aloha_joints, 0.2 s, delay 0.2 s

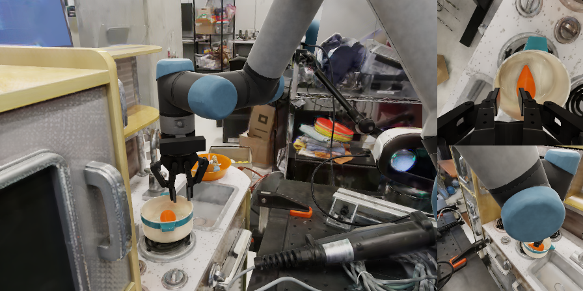R joints -211 -52 111 -149 -90 203, 551 -173 112, -1 0 -100, 81 59 0, 26. Camera 224 410 483, 35 -87 -36, -93 -37 0
[-3.680, -0.910, 1.937, -2.594, -1.572, 3.548, 0.31]

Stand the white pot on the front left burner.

[-3.710, -0.950, 1.990, -2.608, -1.572, 3.553, 0.31]
